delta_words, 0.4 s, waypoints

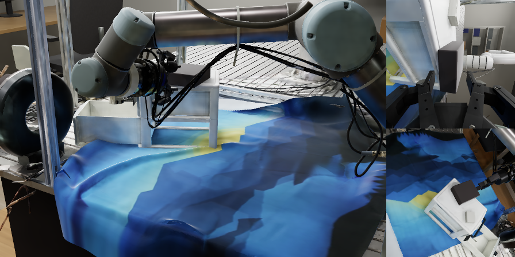R -47 332 1193, 41 24 88, 10 -97 21, 57. Camera 564, 0 37 93, 100 -1 0

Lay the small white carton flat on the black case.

R left 16 up 50 away 8 tipnear 15 ccw 2 tipleft 7 open 15
